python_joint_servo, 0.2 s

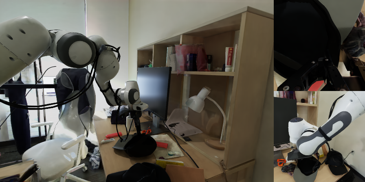R joints 1 48 19 -90 -32 140 65, 695 188 79, 13 -7 -99, 46 89 0, 28. Camera 225 -489 483, 55 82 -15, 83 -55 2
arm.servo_j([0.012, 0.830, 0.324, -1.577, -0.553, 2.439, 1.138])
arm.gripper.move(0.028)

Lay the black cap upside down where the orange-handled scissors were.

arm.servo_j([0.029, 0.901, 0.311, -1.507, -0.565, 2.446, 1.131])
